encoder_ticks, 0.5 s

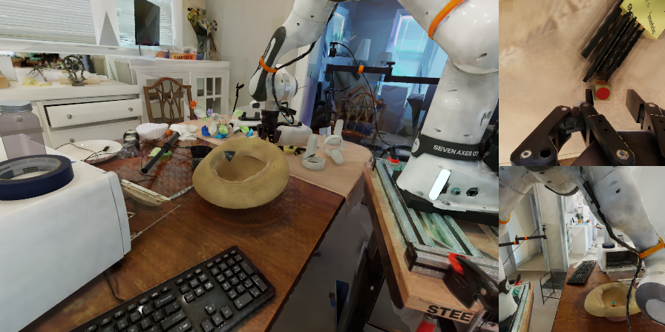R joints -19 49 -17 -105 25 151 -107, 495 -373 33, -2 0 -100, -81 58 1, 44. Camera 285 666 414, 24 -88 -42, -95 -30 7
1827,2609,1859,856,2338,3761,828,44

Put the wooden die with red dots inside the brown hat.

1814,2629,1869,881,2344,3761,828,1
